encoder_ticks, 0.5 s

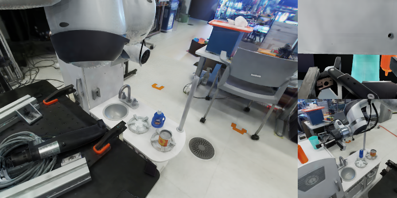R joints -27 91 61 -79 36 134 -132, 660 405 415, 1 100 0, -100 1 0, 85. Camera 166 -335 675, 64 46 -61, 64 -76 10
1741,3080,2744,1146,2454,3574,548,85

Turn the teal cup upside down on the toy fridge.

1744,3080,2739,1149,2458,3571,548,84
